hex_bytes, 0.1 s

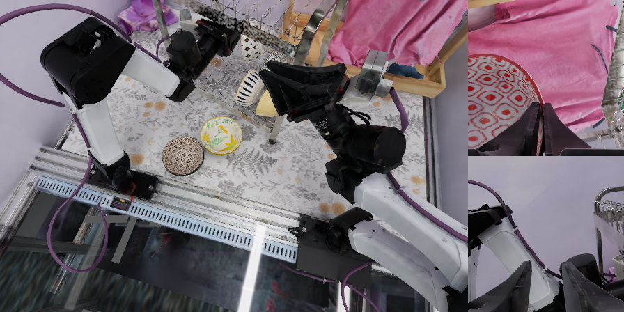R 64 318 298, -65 -58 49, 52 13 85, 24. L 18 468 595, 56 -18 81, -4 -98 -19, 4. Camera 705, 0 91 41, 100 0 0

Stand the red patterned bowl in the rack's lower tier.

800800800800800800BCD8767918488387F681FFFF
